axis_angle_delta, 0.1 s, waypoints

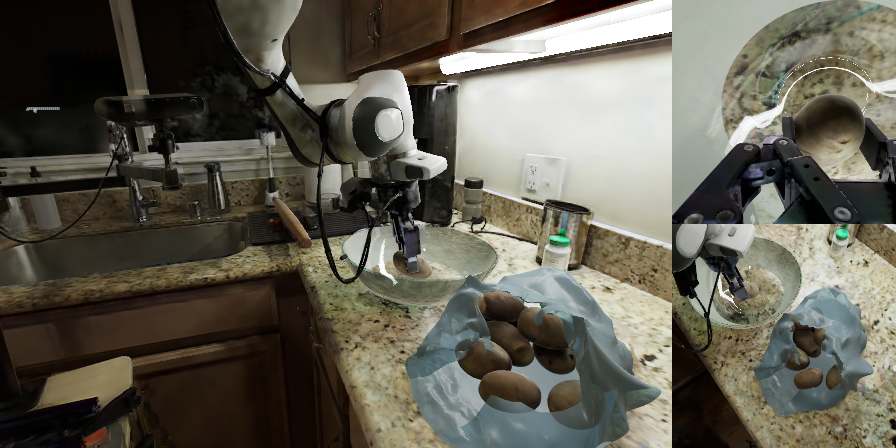R 638 115 78, 16 -8 -98, 43 90 -1, 51. Camera 226 -359 361, 45 84 -31, 88 -48 -3

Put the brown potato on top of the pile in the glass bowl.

position: 1.8 0.3 -2.6; rotation: -0.33 -0.74 -0.59 2.0; gripper: 1.1
